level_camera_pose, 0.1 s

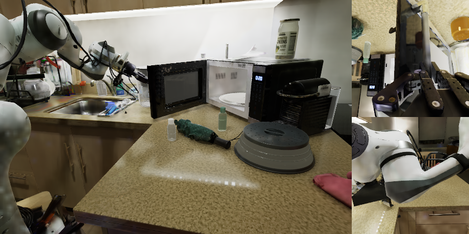R -138 192 1096, 81 58 8, -10 1 99, 16. Camera 387, -1 33 94, 100 4 0
R466548524581558508490501599016

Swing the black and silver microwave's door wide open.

R463548530581558508490500600000
